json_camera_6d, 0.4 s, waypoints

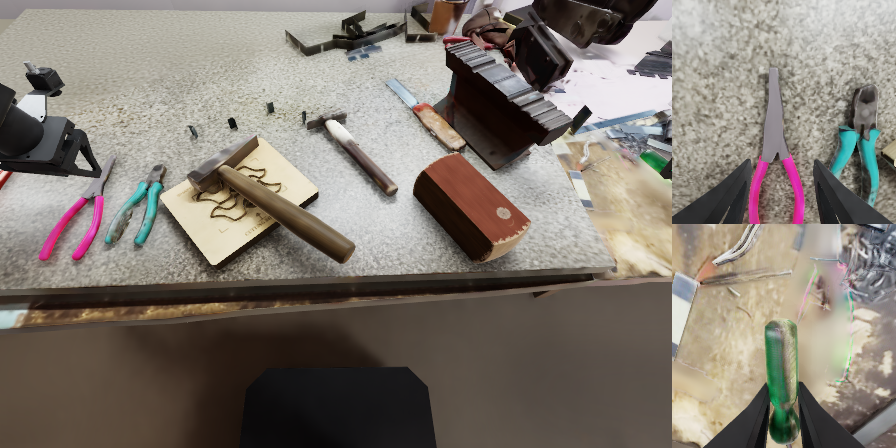R 598 -94 528, -10 39 91, 93 -28 22, 21. L -402 -84 466, 0 31 95, 100 4 -1, 48. Base. Camera 431, 2 -50 -86
{"right": {"position": [0.598, -0.094, 0.528], "rotation": [-0.347, -0.875, 0.337, 0.933, -0.284, 0.222], "gripper": 0.021}, "left": {"position": [-0.402, -0.084, 0.466], "rotation": [0.046, -0.951, 0.306, 0.999, 0.044, -0.012], "gripper": 0.048}, "base": [0.000, 0.000, 0.000]}

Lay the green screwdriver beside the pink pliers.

{"right": {"position": [0.549, -0.135, 0.458], "rotation": [-0.340, -0.915, 0.218, 0.897, -0.247, 0.366], "gripper": 0.011}, "left": {"position": [-0.362, -0.099, 0.441], "rotation": [0.086, -0.972, 0.219, 0.977, 0.039, -0.211], "gripper": 0.049}, "base": [0.000, 0.000, 0.000]}
